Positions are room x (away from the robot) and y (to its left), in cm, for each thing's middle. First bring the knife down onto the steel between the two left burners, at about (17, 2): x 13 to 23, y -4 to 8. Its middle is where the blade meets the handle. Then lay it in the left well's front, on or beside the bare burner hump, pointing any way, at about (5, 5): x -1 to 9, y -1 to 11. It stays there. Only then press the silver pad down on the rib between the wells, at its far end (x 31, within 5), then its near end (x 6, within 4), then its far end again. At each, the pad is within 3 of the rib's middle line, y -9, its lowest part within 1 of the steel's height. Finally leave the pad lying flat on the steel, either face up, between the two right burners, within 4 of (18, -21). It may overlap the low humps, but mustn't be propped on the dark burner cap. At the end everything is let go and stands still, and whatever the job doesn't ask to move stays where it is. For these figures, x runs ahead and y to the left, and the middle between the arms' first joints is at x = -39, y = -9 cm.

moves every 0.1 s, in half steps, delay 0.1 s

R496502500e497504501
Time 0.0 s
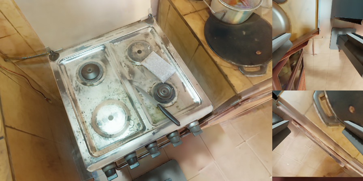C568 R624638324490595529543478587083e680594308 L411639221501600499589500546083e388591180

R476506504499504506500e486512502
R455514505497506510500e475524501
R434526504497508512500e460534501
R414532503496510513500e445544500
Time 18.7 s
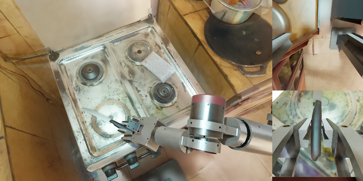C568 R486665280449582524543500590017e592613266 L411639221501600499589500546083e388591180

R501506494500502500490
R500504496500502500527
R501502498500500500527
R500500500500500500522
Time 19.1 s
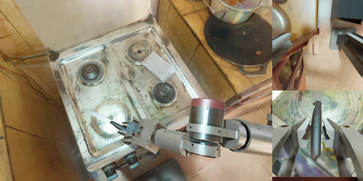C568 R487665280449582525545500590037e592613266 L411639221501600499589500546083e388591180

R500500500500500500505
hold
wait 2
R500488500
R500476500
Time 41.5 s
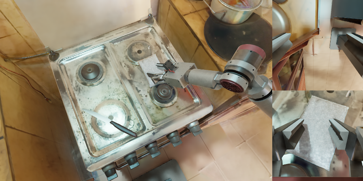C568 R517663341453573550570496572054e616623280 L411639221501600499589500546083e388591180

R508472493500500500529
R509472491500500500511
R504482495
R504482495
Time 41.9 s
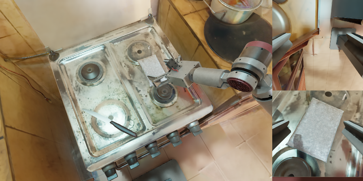C568 R519659339453573550570496572082e616623281 L411639221501600499589500546083e388591180

R508476493
R511472492
R511472492
R504480495
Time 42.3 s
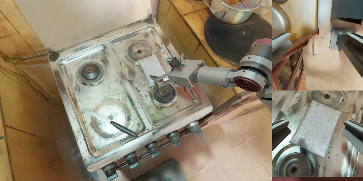C568 R521654338454573550570496571082e615623281 L411639221501600499589500546083e388591180

R500492500
hold
hold
hold
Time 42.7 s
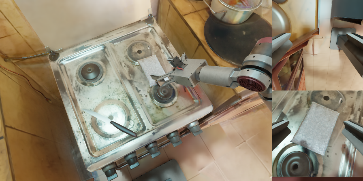C568 R521653338454573550570496572082e615623281 L411639221501600499589500546083e388591180

hold
hold
hold
hold
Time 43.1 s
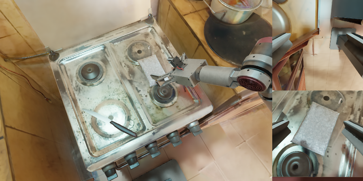C568 R521653338454573550570496571082e615623281 L411639221501600499589500546083e388591180

hold
hold
hold
hold
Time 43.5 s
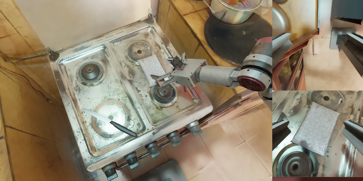C568 R521653338454573550570496571082e615623281 L411639221501600499589500546083e388591180

hold
hold
hold
hold
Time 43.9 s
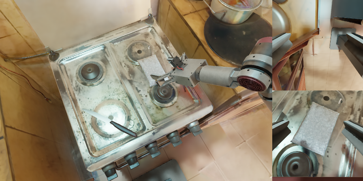C568 R521653338454573550570496571082e615623281 L411639221501600499589500546083e388591180

done
